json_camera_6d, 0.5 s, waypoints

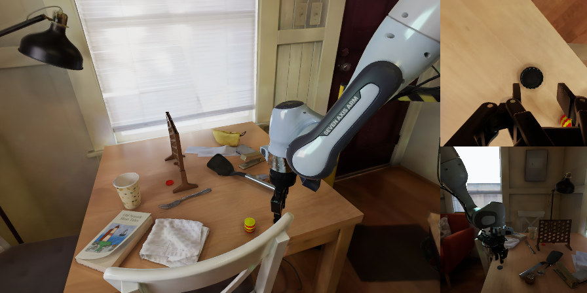R 186 198 731, 6 88 48, -44 45 -78, 46. Camera 584, -6 -88 -47
{"arm": {"position": [0.186, 0.198, 0.731], "rotation": [0.895, 0.167, -0.414, -0.443, 0.450, -0.776], "gripper": 0.046}}

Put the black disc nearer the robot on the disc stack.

{"arm": {"position": [0.191, 0.231, 0.749], "rotation": [0.895, 0.162, -0.416, -0.442, 0.449, -0.777], "gripper": 0.046}}
